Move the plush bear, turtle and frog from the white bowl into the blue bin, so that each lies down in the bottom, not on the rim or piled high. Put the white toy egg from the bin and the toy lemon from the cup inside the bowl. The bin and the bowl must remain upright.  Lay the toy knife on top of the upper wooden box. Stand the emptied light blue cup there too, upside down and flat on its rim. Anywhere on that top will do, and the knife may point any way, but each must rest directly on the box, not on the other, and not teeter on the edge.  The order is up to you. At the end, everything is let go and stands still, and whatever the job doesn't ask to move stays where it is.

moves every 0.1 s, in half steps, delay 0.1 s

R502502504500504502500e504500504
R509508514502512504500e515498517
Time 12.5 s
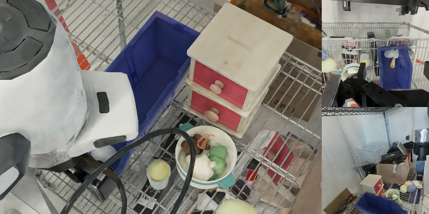C562 R473642305493599513417487554088e397541215

R521516531502526510500e532496535
R538528552503544516500e553496560
R555542572503560522500e576498585
R572560589501574526500e595504610
R588578598497584528500e608516633
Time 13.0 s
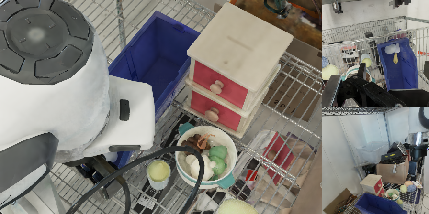C562 R476646310489598516431481570088e402541221

R602598605493594530500e616530649
R612616605491602530500e617546661
R620632599487606527500e615564667
R624646592485608523500e607582669
R622652583481606519500e595596664
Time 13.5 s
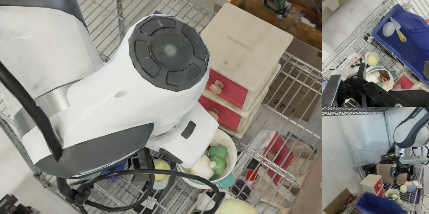C562 R492664325483596522488476596088e420546244

R617656573481602515500e583608656
R609652563481596513500e570614643
R602644552484588509500e557616627
R590630542486578505500e545612610
R577612535488566501500e534600590
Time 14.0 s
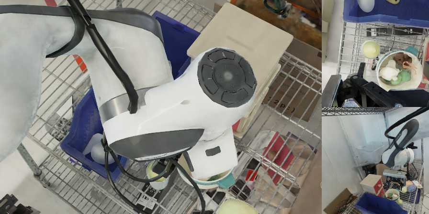C562 R510691335486597521547488587088e433563268

R561588529490552500500e523584569
R545558522494536500500e514560549
R529528517498522500500e507538528
R519508513500514500500
R512498511500508500500
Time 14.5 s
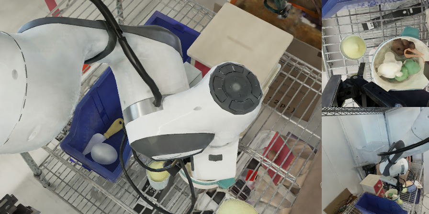C562 R518706338491598518568493573088e437575279

R508496508500506500500
R504498506
R502500504
hold
hold
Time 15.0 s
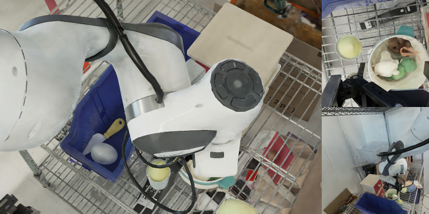C562 R520705339492598518569492572088e437576280

hold
hold
hold
hold
hold
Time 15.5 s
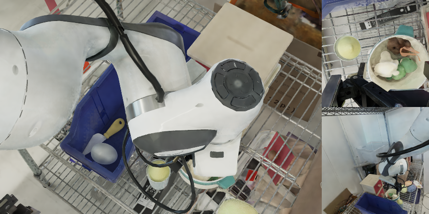C562 R520706339492598518570493571088e437576280

hold
hold
hold
R502508506504500502460
R507516512506500504460
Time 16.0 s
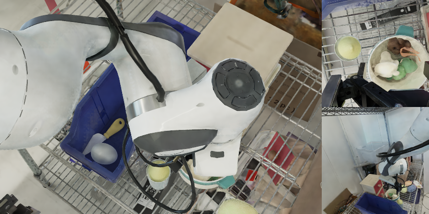C562 R519706339491598518570493571087e438577280

R511530523512498511460
R515544533517496515460
R516554537521494517470
R518558537523494517479
R517558531519494513489
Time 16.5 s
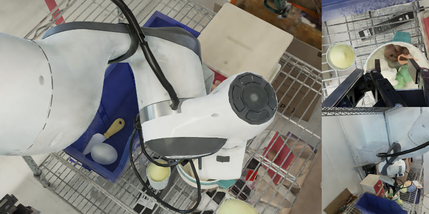C562 R520711343484596525571494570042e442582281

R513556529518494511500
R505554526512496507500
R499552524510496504500
R495548522506496500500
R493546520504496498500
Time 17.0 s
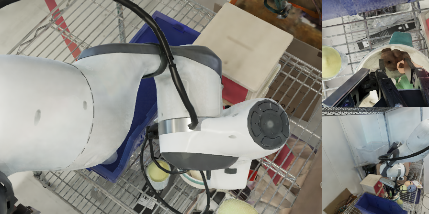C562 R521721346478593531572494569035e449590281

R493536512
R490534506
R488532499
R488528495
R490526494
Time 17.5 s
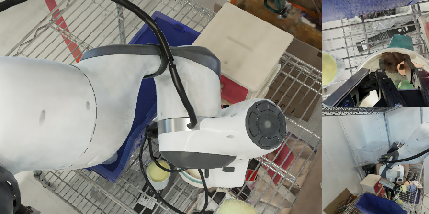C562 R520722348478592532572494570035e449592282

R490524492500496496500
R490524492
R490524492
R490524492500496496465
R490524492500496496465
R488524491498498498467
R494518492500498496477
R500506496500500496486
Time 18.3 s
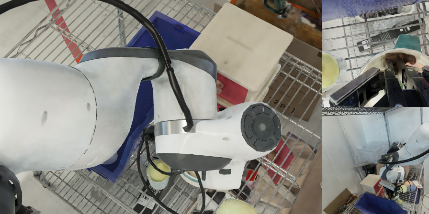C562 R519724348478592531571493570013e449592282

R500504496500500498486
R500504496500500498486
R500504496
R500504496
R500504496
R500504496
R500504496
R500504496
R500504496
R500504496
R500504496
R500504496
R500504496
R500504496
R500504496
R500504496
R500504496
R500504496
R500504496
R498496490
R495488486502500500490
R495466472500500500490
R496444460498502500490
R498404446486504495490
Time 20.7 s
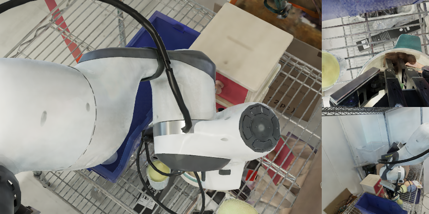C562 R519724347478593531570493571013e448591282

R503368436473504487490
R484324455465504478490
R455296480463504472490
R401306524477498473490
R360328554491494476490
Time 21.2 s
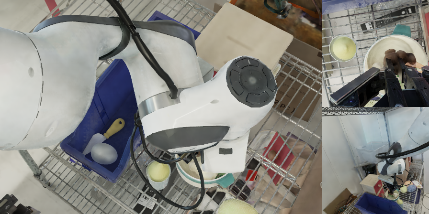C562 R520703342490598516569495572013e438578281

R346372581505490478490
R352404596513486481490
R411448614515486485490
R468480633515488487490
R520502627513492489490
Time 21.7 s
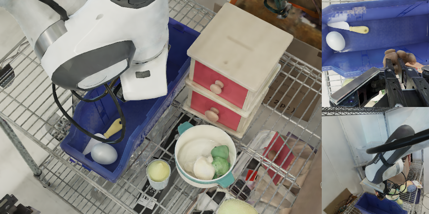C562 R495684361501598519560484578013e418564278

R553514624510496490490
R559518605508498492490
R554514586508500494490
R539504560506502498490
R526492541
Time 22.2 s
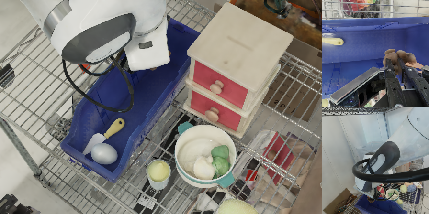C562 R498688380505597524554477581013e421573286

R517484529
R511480521
R507480516
R506484510
R500490504
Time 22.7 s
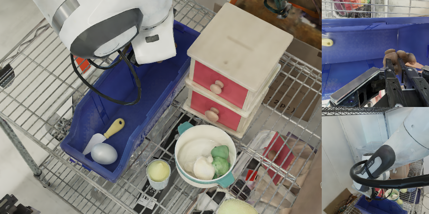C562 R501687384507596526554474580013e422577288

hold
hold
R496502498
hold
hold
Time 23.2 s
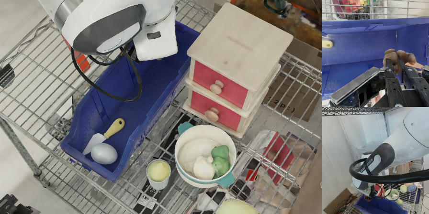C562 R500686385505596527555475580013e423577288

hold
R504510504
R508518510502498498490
R513550525
R518580537
R520616543502496496490
R522642545500494494490
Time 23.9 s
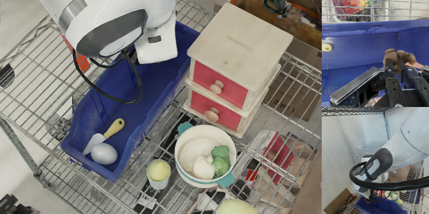C562 R500693387504596526556476579012e425581290

R520642543502494492490
R520630541502494492490
R518602539504494492490
R518578535504494492490
R517554531504494494490
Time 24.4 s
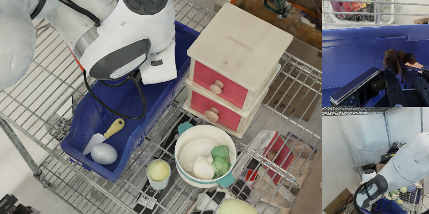C562 R500716390503597524555478580012e429597296

R515540527504496494490
R515522521504496494490
R513510517504498494490
R509504512504498494490
R508504508
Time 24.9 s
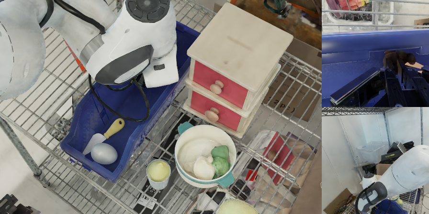C562 R501723393504597525554477581012e431605298

R508504508502498496530
R508504508502498496530
R506504506502498496529
R506504504502498496527
R504502502502498498517
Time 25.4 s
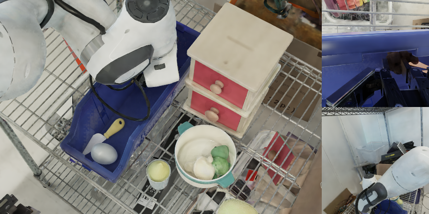C562 R502724394505597525554476581028e431606298

R500500502502498498509
hold
R498496500
R498496498
R498496498
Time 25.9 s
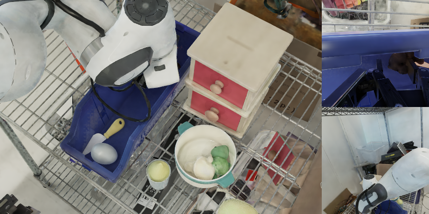C562 R503724394506596526553474581042e431607298

R498498498
R498498498
R498498498
R498498498
R498498498
R498498498
R498498498
R498498498
R498498498
R498498498
R498498498
R498498498
R498498496
R498498496
R498498496
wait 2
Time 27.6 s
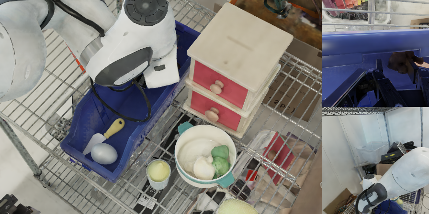C562 R503724394506596526553474581042e431607298

hold
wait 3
R496492494498500500500
R491484486
R483462471496498502500
R478442459
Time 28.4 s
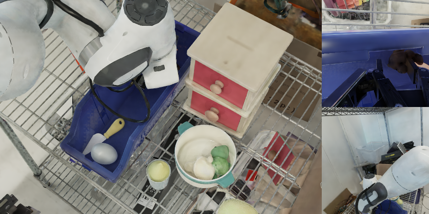C562 R502723393506596526553475581042e430604298

R468406445496500504500
R461378432
R452354412
R445342395496498502500
R438356369490488502500
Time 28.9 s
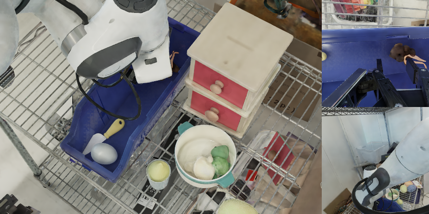C562 R497706386504596526553475581042e425587293

R435372347486480501500
R481424333476468503500
R526468327468458505500
R575510347466458505495
R606538372468462505495
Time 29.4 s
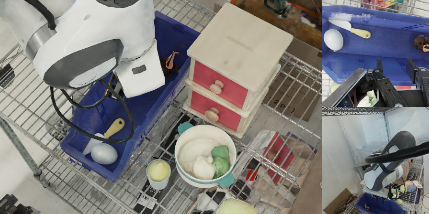C562 R491688362499598518538484591042e420565279

R623556397470466503493
R632568414470468503500
R629568434472470501500
R623566445474474499500
R602552462478480497500
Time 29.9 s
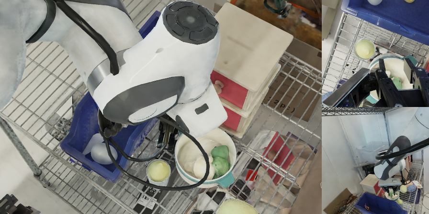C562 R508697341493600502518499598035e429569279

R581538476482486497500
R558520491486490497500
R542508500488494497500
R534500501490498498500
R530498501492498498500
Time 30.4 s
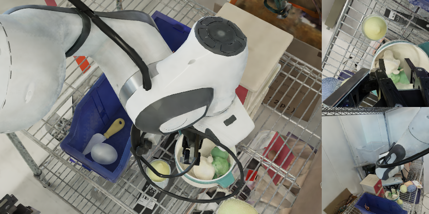C562 R516703336493600497510504599035e435576282

R530500499492500498500
R530500497492500498500
R530500499492500496500
R526498505496502496500
R516496509
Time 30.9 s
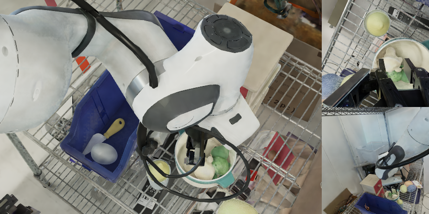C562 R519704335493600494508507599035e436578282

R508494508
R502494506
R498496502
R496498498
R496498498
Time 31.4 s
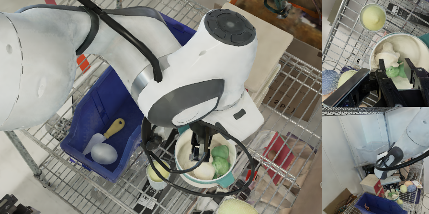C562 R521703337495600493510507599035e437579283

R496498498
R496498498
R496500498
R496500498
R496500498
R496500498
R496500498
R496498498
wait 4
R504506504496500500500
R508516506494500500500
R507540512478496503500
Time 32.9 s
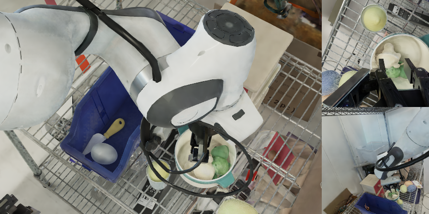C562 R520704336495600493510508599035e437580284

R511564519464492506500
R511574523462490506500
R511582525466490505500
R507578520478492503500
R503566514486494501500
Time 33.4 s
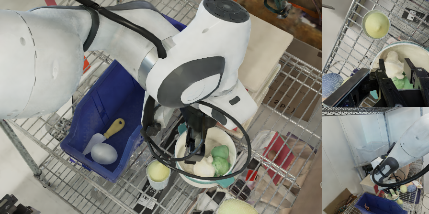C562 R518711337490597476505525597035e439590288

R500554510494496500500
R496546508500498500500
R498544504
R500546502
R504548500
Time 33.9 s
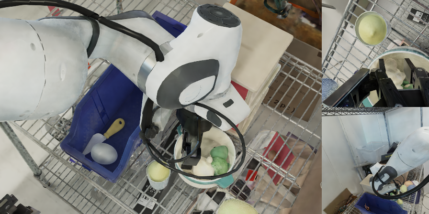C562 R516718337490595471503529596035e439597291

R504546498
R506542500
R508538500
R508532504
R506530506
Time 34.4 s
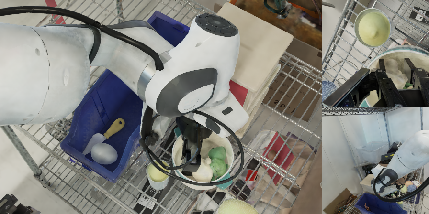C562 R516722335491595471504530595035e439598291

R506530506
R506528508
R504526508506500500465
R504524510506500500465
R502522510506500502468
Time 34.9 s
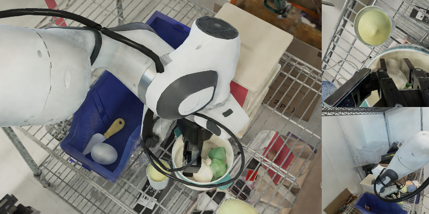C562 R517723335491595471504530595027e440599291

R502516508504500502477
R502508508504500502486
R502504508502500502486
R502504506502498502486
R500504506
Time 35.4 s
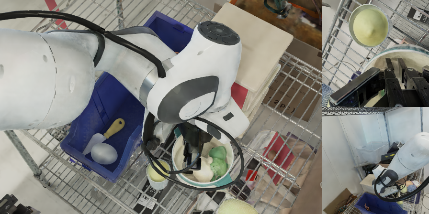C562 R517725335491596473505528596014e441600291

R500504504
R498504502
R498504500
R498504500
R498504500
R498504498
R498504498
R496504498
R496504498
R496504498
R496504498
R496504496
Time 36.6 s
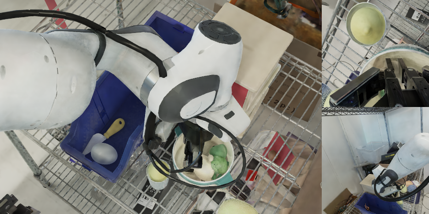C562 R518725336491596474504527596013e441600291

R496504496
R496504496
R496504496
R498504496
R496496496
R496486496
R492468496
R490448496
R480428489502500500490
R469410481504500498490
R456376462512500497490
R444350444520498493490
R428326459526506491490
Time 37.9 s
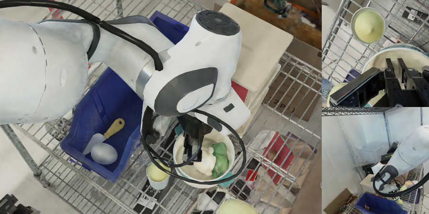C562 R517717338493597477503523597013e438593289

R409312478528514491490
R384326533524526493490
R370348578518536493490
R375392621512544495490
R388428643506546494490
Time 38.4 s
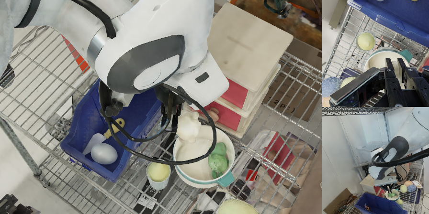C562 R505688347498600494513506599013e426571282

R429472651502548496490
R471500659500548498490
R508520644500544498490
R528530631498538498490
R532528597498530496490
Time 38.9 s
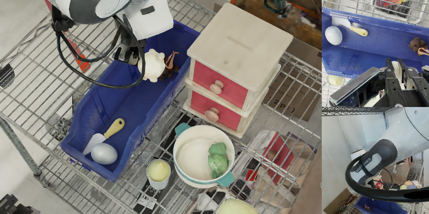C562 R492683375498600500536500593013e420575288

R529516573498522498490
R520502541498516498490
R511488521496512500490
R506480506496510500490
R500476498496508500490
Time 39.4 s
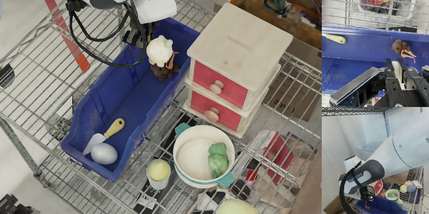C562 R496690389500600501545499589013e425592295

R498478494496508500490
R498480492496508502490
R498482490496506500490
R502486490
R502490490
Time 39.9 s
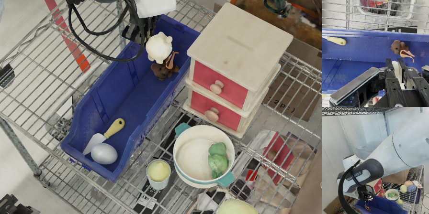C562 R496688390500600501548500588013e426592295

R500494490
R500494492
R498496494
R498496494
R496498496
